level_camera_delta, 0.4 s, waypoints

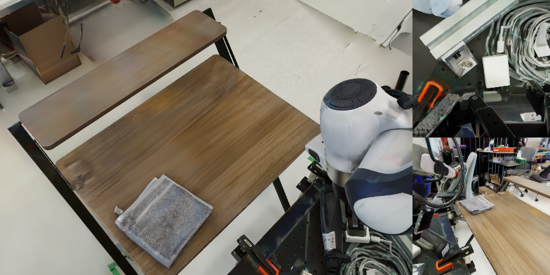R 306 677 263, 32 93 -15, -24 -7 -97, 54. Camera 810, 0 82 57, 100 0 0

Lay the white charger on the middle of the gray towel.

R529556492503497497499
